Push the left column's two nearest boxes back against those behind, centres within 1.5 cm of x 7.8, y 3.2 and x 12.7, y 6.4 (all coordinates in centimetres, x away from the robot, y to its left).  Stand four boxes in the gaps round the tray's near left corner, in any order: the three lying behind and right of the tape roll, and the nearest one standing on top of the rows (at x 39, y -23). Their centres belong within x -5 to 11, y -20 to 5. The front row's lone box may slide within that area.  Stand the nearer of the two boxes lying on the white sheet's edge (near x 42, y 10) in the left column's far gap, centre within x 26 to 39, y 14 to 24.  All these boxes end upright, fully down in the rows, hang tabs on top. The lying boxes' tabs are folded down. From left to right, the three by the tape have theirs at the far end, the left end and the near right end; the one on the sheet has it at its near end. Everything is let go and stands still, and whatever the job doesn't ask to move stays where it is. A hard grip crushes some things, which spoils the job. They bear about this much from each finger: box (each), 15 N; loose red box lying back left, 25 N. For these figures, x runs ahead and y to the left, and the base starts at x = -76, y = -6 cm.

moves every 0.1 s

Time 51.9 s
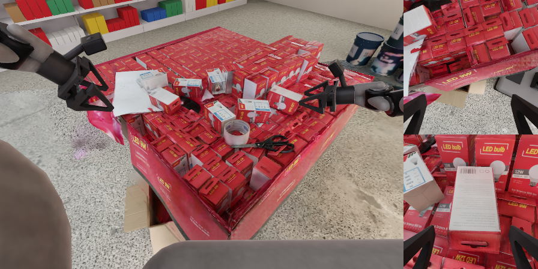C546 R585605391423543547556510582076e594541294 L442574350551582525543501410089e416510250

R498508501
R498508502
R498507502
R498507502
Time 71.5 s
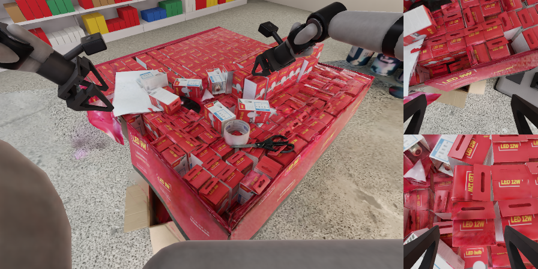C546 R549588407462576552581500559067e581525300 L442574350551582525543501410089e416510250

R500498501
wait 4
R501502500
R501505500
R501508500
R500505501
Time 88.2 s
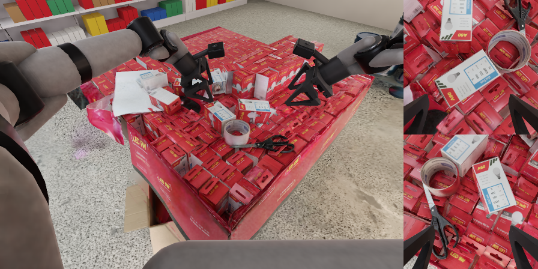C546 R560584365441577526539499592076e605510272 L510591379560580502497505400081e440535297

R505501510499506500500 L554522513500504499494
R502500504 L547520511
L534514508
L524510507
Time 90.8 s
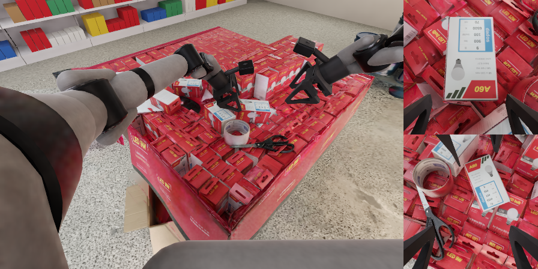C546 R561584367442577527542499591076e604511273 L531606385564577500495505400078e459547306

L505506500
L505506499
L505505499
L505505499
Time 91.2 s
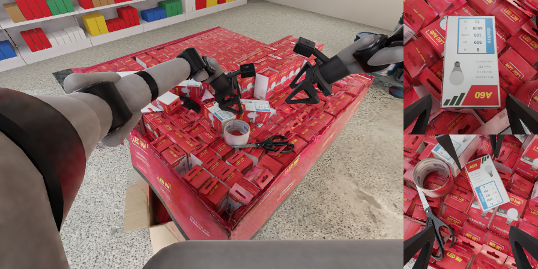C546 R561584367442577527542499591076e604511273 L532608385564577500495505400078e460548306

L505506500499500499495
L505506500499501499495
L505506499500501500493
L506505498500500500493
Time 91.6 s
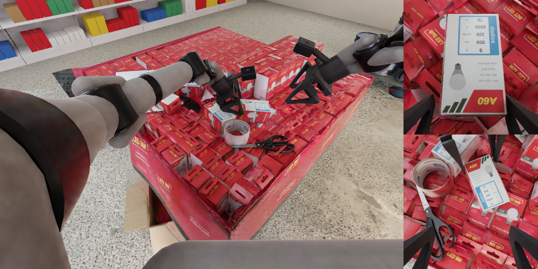C546 R561584367442577527542499591076e604511273 L534610385564577500495505400070e462549307

L505502497499500500493
L502501498499500500493
L500501499499500501493
L500501498499500501493
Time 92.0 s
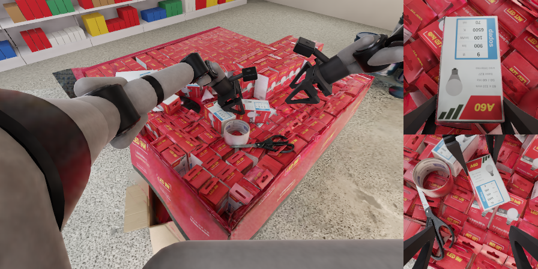C546 R561584367442577527542499591076e604511273 L535611385564576500495505400059e463550307

L501500498500501500495
hold
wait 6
L500487500
L500474500
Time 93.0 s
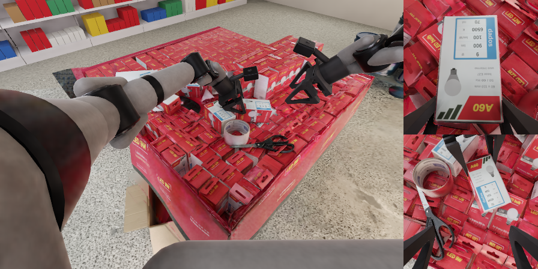C546 R561584367442577527542499591076e604511273 L536609385565576500494505400058e462549306

L497460499
L494452500
L493461500
L494473500
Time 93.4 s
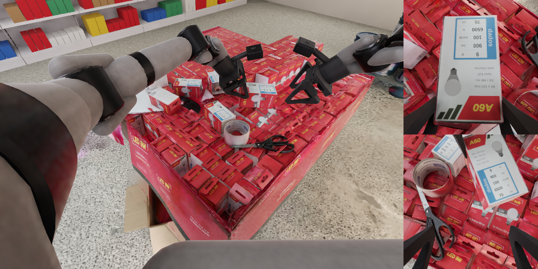C546 R561584367442577527542499591076e604511273 L535593384565576500493506400058e459542306

L495487499
L496496499
L497499500
hold
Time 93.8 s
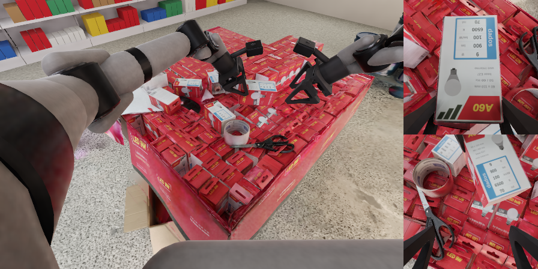C546 R561584367442577527542499591076e604511273 L534591384565576500494506400058e458540306

hold
hold
hold
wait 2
L497497493501505502500
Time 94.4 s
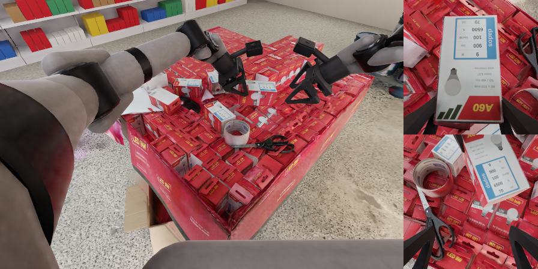C546 R561584367442577527542499591076e604511273 L534591383564577499493504400058e457540306

L493495487501510504500
L489489479504517506500
L486486474506522508500
L483485471506525509500
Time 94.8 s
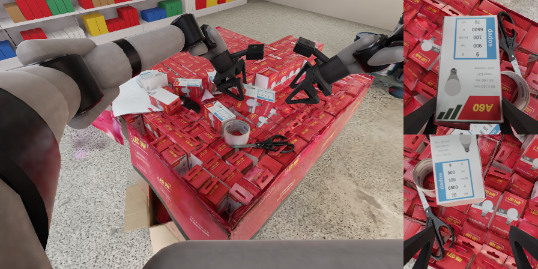C546 R561584367442577527542499591076e604511273 L530588373556582486468506406058e453535304

L481486471506526509500
L481487470506526509500
L482487470506526509500
L482488469508526508500
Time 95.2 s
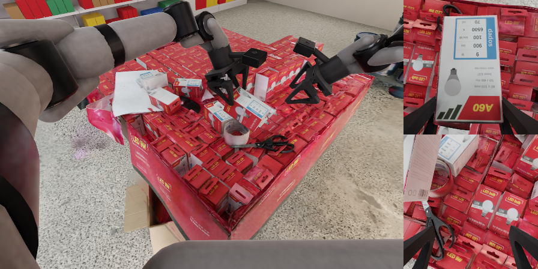C546 R561584367442577527542499591076e604511273 L523583359538589474434506425058e448529300

L483488469509526508500
L483491468511525507500e487474485
L484492469513524505500e486471482
L487492470516523501500
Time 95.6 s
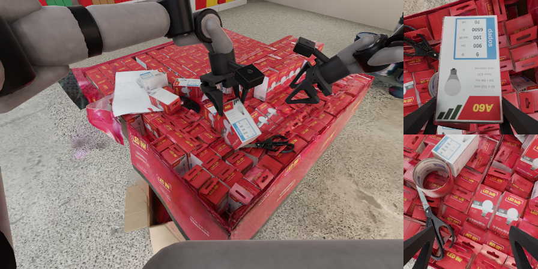C546 R561584367442577527542499591076e604511273 L517581345521595477411508454058e442521294

L488494472518522498500
L489501470519520496500
L491503472520518494500
L492505473520517493500
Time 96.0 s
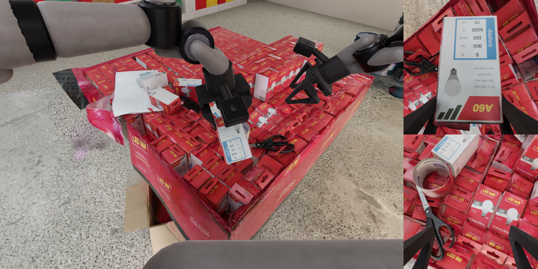C546 R561584367442577527542499591076e604511273 L515581333523597498404523485058e432515283

L494504474521517492500
L494505473521516491500
L494505472520516491500
L494506472520516491500
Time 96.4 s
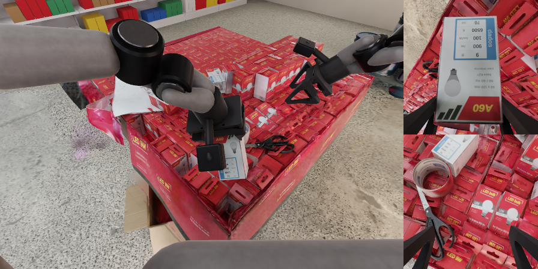C546 R561584367442577527542499591076e604511273 L513583322537590521408534518058e423513269

L494507471519516491500
L495506472519516490500e490491459
L495506473520515490500e494489458
L495501475522516491500
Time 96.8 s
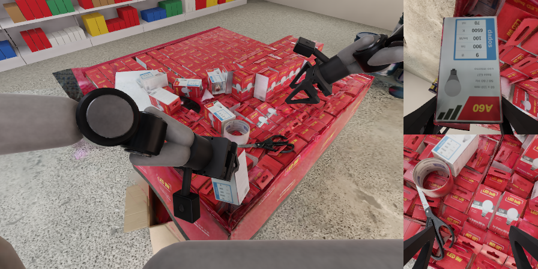C546 R561584367442577527542499591076e604511273 L512588309555576533421536549058e418511254

L497499475522516491500
L497509481514511494500
L498514488509507496500
L501511496505504497500
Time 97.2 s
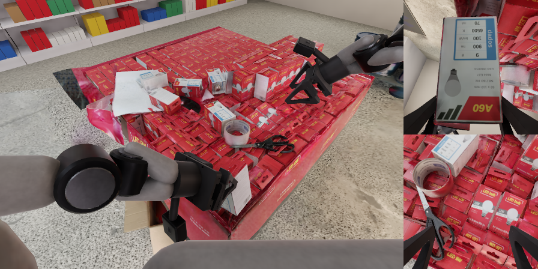C546 R561584367442577527542499591076e604511273 L511591303566564539431531566058e417512246

L500513495e504497510
L503504499e505494509
L503498501502503501500
L503495502
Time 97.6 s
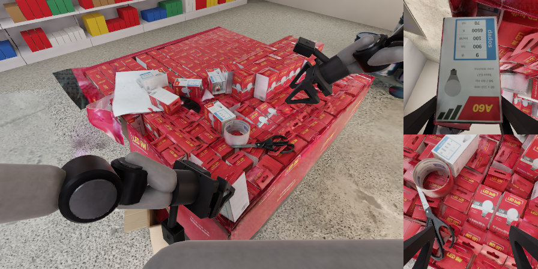C546 R561584367442577527542499591076e604511273 L510594302566565539431531565058e418511248

L502497500
L502498500
L502498500
L502498500
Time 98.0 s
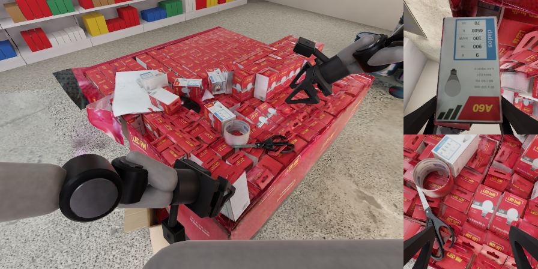C546 R561584367442577527542499591076e604511273 L510594302566564538432531566058e418511248

hold
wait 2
L500502500
L500505500499500499500
L500507501
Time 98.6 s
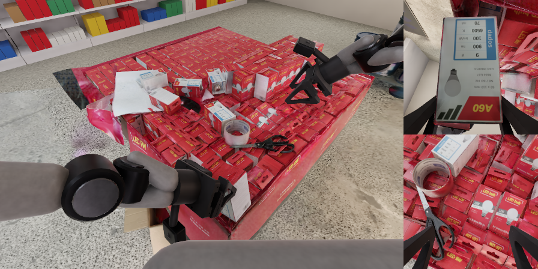C546 R561584367442577527542499591076e604511273 L511595302567564538432531567058e418512249

L500507501499501499500
L500506501
L499505502501501500500
L499506502
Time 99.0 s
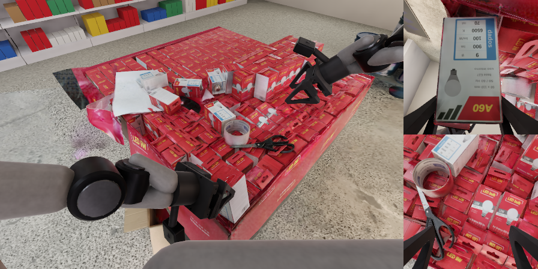C546 R561584367442577527542499591077e604511273 L511598302567564536433532567058e418513252

L500505502
L501506499502500503500e503497507
L502505498505500505500e504496506
L503505497506500505500
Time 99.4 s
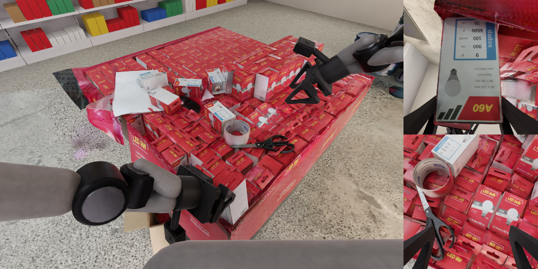C546 R561584367442577527542499591077e604511273 L511600302565566538433526569058e419513254

L503503498505499504500
L504504495503499503500
L504504496504500503500
L504505496504500503500
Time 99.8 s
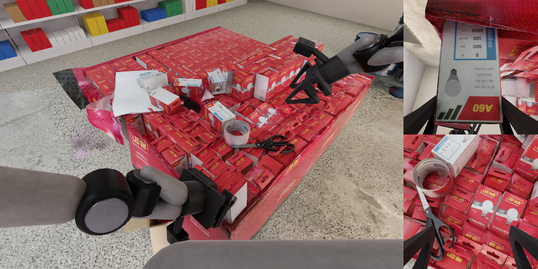C546 R561584367442577527542499591077e604511273 L512602302561567543431518570058e420513256

L504504496503500503500
L504504495503500503500
L503505495503500503500
L504506495502500502500
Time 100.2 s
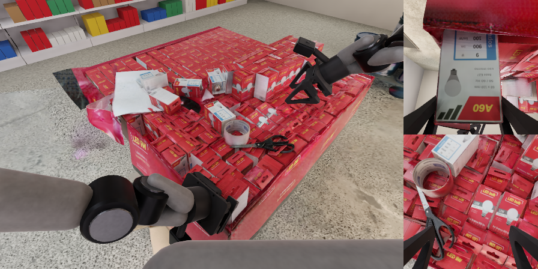C546 R561584367442577527542499591077e604511273 L513604300558567546431512571058e420515259

L504505496502499502500
L502506497
L501507497
L500507498
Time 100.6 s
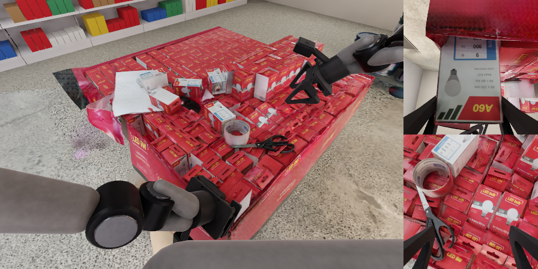C546 R561584367442577527542499591077e604511273 L514606300557567547430510571058e421516262

L498508498500500501500
L499507499
L499508499
L499508499
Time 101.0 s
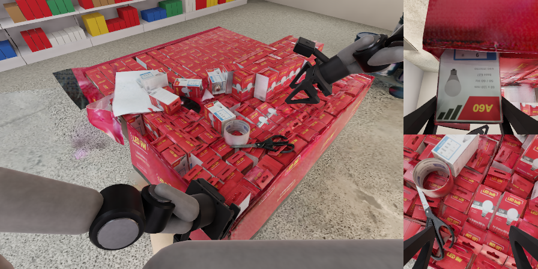C546 R561584367442577527542499591077e604511273 L514609300557568547431509572058e421518264

L499508499
L499508499
L499508499501499500500
L499508499
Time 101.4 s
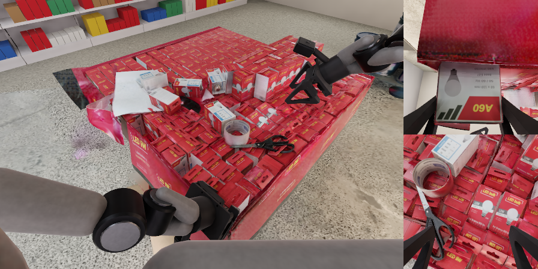C546 R561584367442577527542499591077e604511273 L514612300557567547431508572058e421520266

L499507498
L499507499
L499508499
L499508499
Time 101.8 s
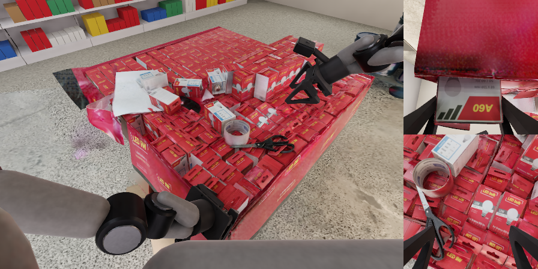C546 R561584367442577527542499591077e604511273 L514615300557567547431508571058e421522268

L500507499500499501500
L500504500
L500501499
hold
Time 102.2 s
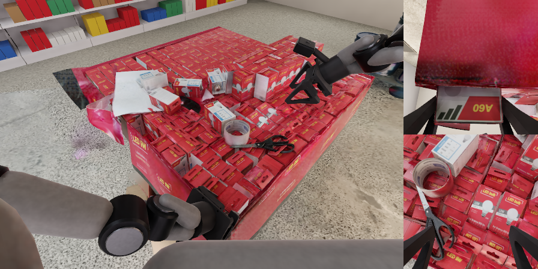C546 R561584367442577527542499591077e604511273 L514617300556568547430508571058e422523269

hold
hold
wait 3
L497500502
L495500504
